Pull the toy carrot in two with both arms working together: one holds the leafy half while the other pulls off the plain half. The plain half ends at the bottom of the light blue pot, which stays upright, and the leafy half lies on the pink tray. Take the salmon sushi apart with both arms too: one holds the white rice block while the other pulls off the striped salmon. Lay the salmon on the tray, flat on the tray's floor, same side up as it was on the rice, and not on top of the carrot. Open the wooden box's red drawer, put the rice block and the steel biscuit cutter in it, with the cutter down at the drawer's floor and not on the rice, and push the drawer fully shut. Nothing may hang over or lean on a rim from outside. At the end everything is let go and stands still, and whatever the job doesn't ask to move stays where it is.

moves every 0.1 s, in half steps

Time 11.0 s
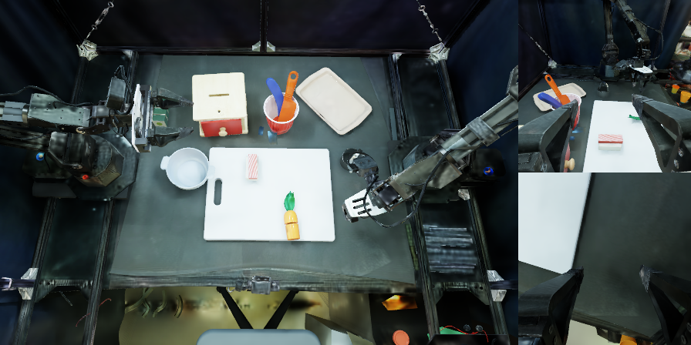C571 R567713294488599498595512530062 L465654335600501508508491401061

R499500502502494499472 L508510500498500509484
R499498504504490499472 L515522502498500517484
R497496511510474497484 L530544504498500538492
R492492517512462497500 L541558507496498555500
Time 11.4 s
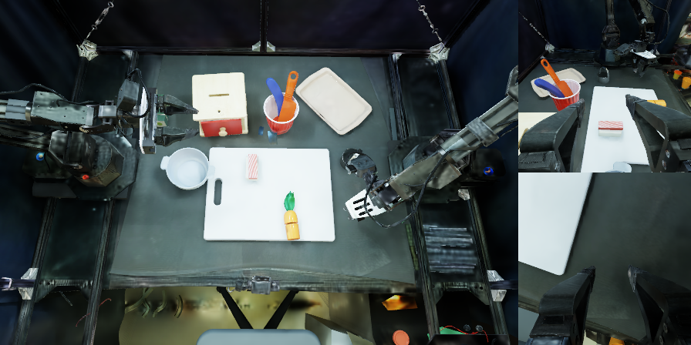C571 R569714295490600501591508541035 L468662335598518507509491401046

R487486520515452496500 L538572508495498566500
R481482522517446495500 L529576507494496570500
R482480524517442493500 L521572507501500572500
R479478522517440493500 L515564508509506572500
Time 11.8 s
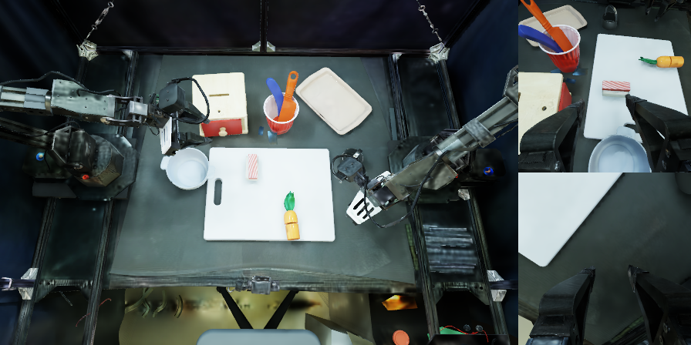C571 R568712299495600508570498571035 L472678337580560508514495401046

R481478522516442491500 L516550506522520566500
R481478522516442489500 L519538507530532564500
R484480523515442488500 L522528506533542559500
R484480525515442488500 L522522506532548557500
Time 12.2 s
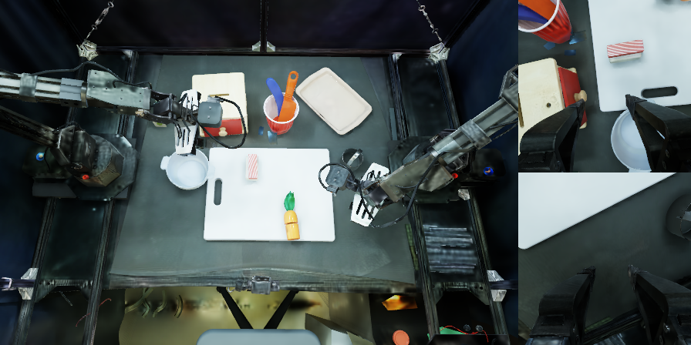C571 R567710303499599517536485592035 L474687338550586509491515402046

R484480525513444486500 L522520506530554556500
R484480525512444484500 L522518506528556557500
R485480527513446480500 L522516506522558556500
R485480527513446480500 L521514507519558555500
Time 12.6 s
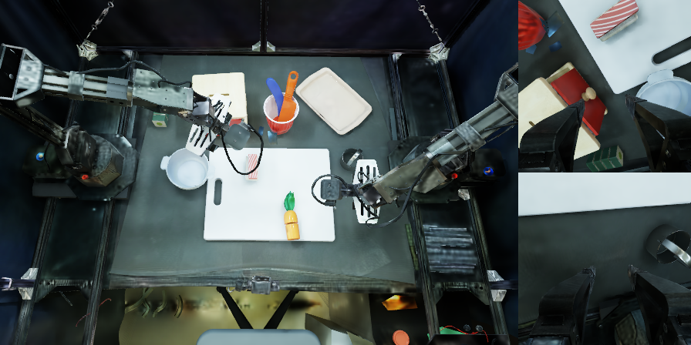C571 R567707308505597525497475597035 L476693340518598511449519416046

R486478531513446478500 L519510507513558555500
R485478535510446476500 L518508505510560553500
R486476539509450473500 L516506506505560555500
R486474541507452473500 L514506505501560556500
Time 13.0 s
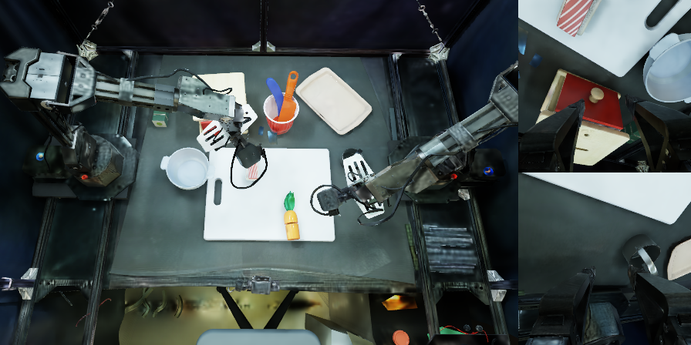C571 R567705313511594533462473589035 L478697342491598515421502439046

R487470543507452471500 L512504505495558557500
R488466547505454472500 L510502506491556557500
R488466547503460474500 L508498508486552556500
R490466546500468477500 L507496509484548554500
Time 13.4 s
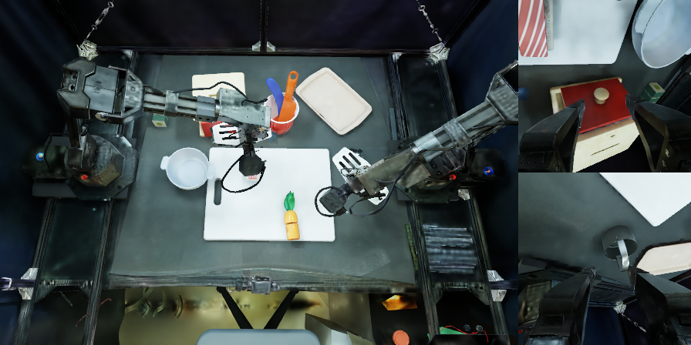C571 R566700322519589541430484569035 L479702344457588519411461476046

R491474536498478486500 L504492507486534541500
R491480529498488492500 L501488504489522528500
R490486515 L502484501493512512500
R489488507 L504480499497504503500
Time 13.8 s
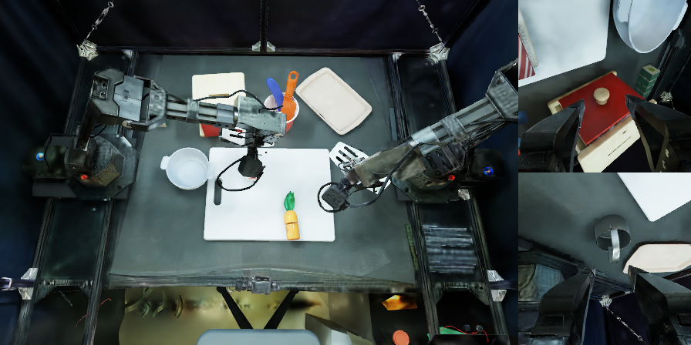C571 R567699326523588542423490563035 L479703345444580521417445490046

R490488501 L504480499
R490490501 L504480499
R490490501 L504480499
R492492502 L504480499
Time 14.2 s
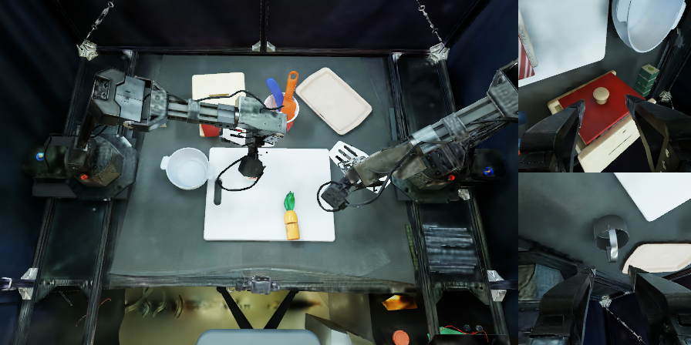C571 R566698326522588542423489563035 L479703345443580521418444490046

R494494502 L504482499
L504484499
L502488499
L502488499
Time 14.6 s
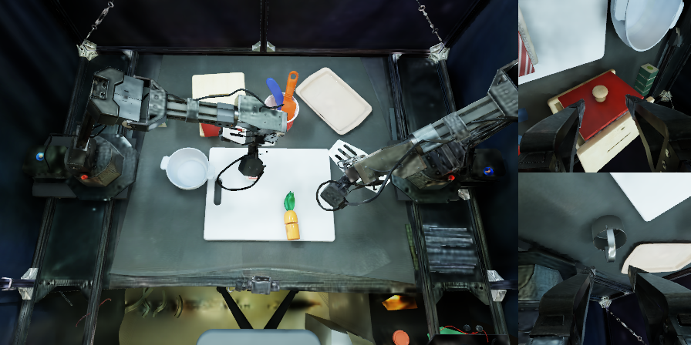C571 R565697326521589541424488564035 L479701345444580521417445490046

L502494499
hold
hold
hold
R505510509 L496510509
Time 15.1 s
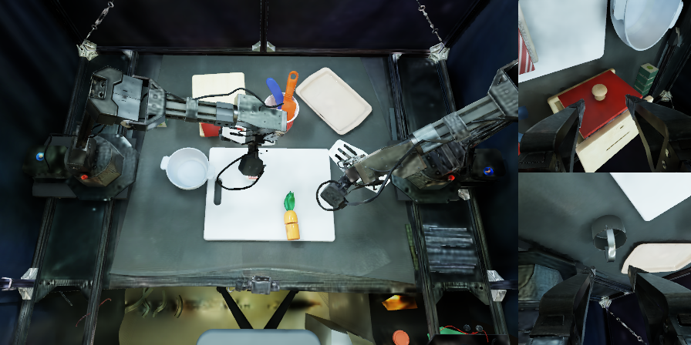C571 R565697326521589541424489564035 L479701345444580521417445490046

R507520519500498500500 L493520519499498498500
R514536529 L483534528
R520550536501496498500 L474546532
R522554533 L469546529
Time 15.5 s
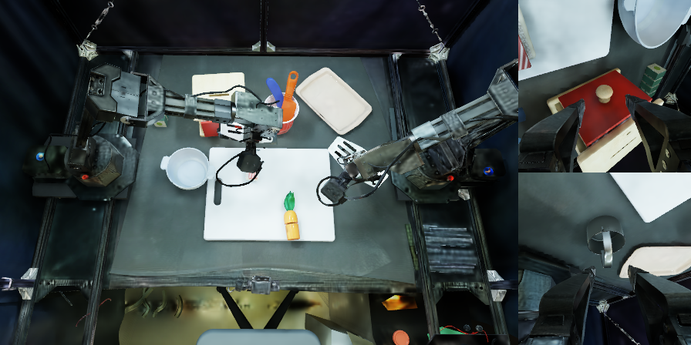C571 R566703331519589541423488563035 L478706349446582520416447490046

R520552528 L469542523
R518542520 L475532515
R516532512 L480522512
R515520508 L485516506
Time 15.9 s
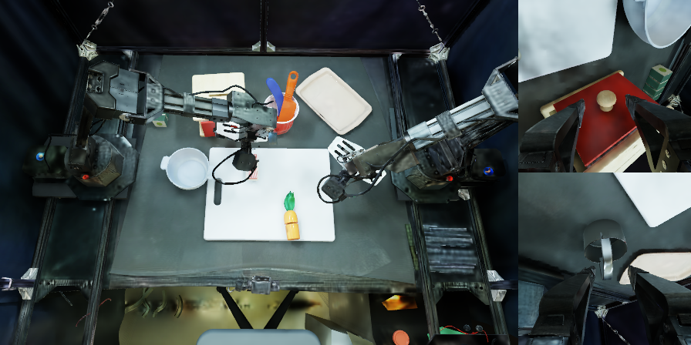C571 R567708334519589542422488562035 L475710351446582520416447490046

R512514505 L489510505
R511510503 L490506503
R513508503 L490506503
R511508503501502498465 L490506503501498504460
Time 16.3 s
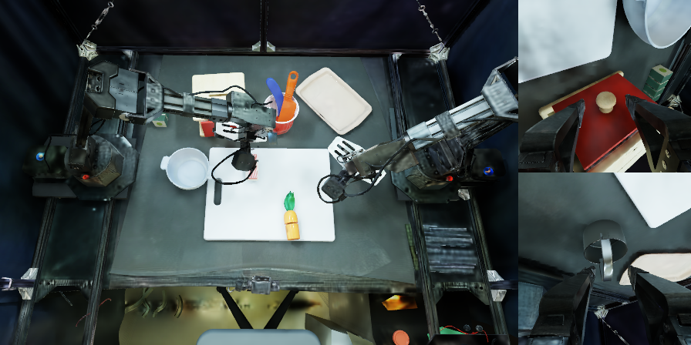C571 R568709334519589542422488562028 L475711352446582520416447490039

R511508503501502498465 L493504504501498504460
R509506502501502498480 L494504502501498502468
R506504500501500498490 L496504501501498502477
R506504500499500498490 L496504501501498502477
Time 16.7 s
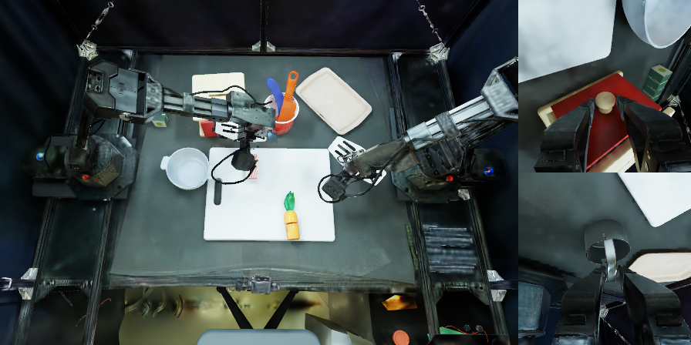C571 R568709334520589542422488562012 L474711352446582520416446490024

R504502501499500498490 L496504501501498502477
R504504501 L497504490
R504502501 L499504480
L502504456
L505504434
L509504419
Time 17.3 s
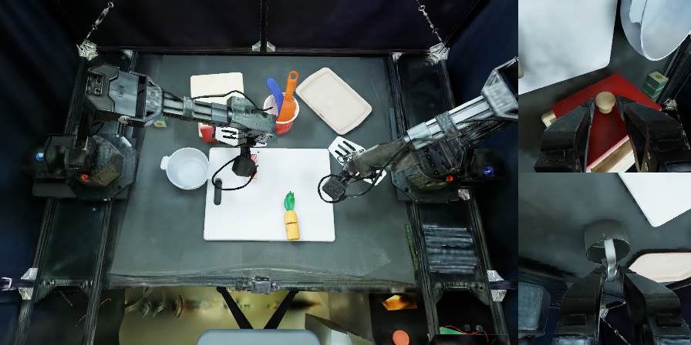C571 R568709334520589542422488562012 L474711346445581519416446488024

L512504416
L511504420
L513504426
L511504443
